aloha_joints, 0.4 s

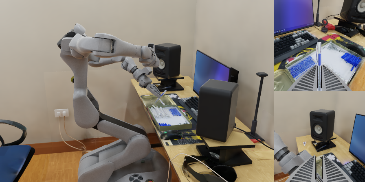R joints 58 -74 -152 -133 85 -7 18, 463 26 339, 31 86 -40, 94 -34 -1, 14. L joints 80 55 18 -135 -68 48 8, 501 19 124, 57 -62 -54, -68 -72 11, 7. Camera 108 -1759 819, 13 93 -34, 99 -13 0
[1.397, 0.962, 0.317, -2.360, -1.181, 0.835, 0.143, 0.06, 1.008, -1.290, -2.648, -2.321, 1.488, -0.114, 0.312, 0.12]

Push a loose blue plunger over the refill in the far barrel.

[1.017, 0.992, 0.528, -2.261, -1.106, 1.110, -0.083, 0.01, 1.027, -1.270, -2.664, -2.316, 1.493, -0.096, 0.308, 0.13]
